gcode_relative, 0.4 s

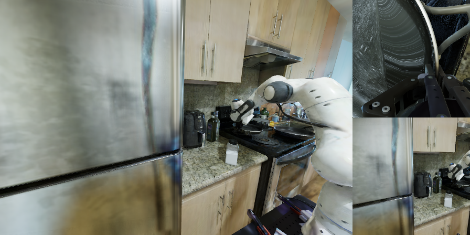R 677 -369 126, 11 -45 -89, -18 87 -46, 7. Camera -58 617 484, 91 -37 -21, -38 -93 0

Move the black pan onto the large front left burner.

G91 G1 X-29.2 Y-13.6 Z0.0 A-0.3 B0.1 C-16.8 S0.0
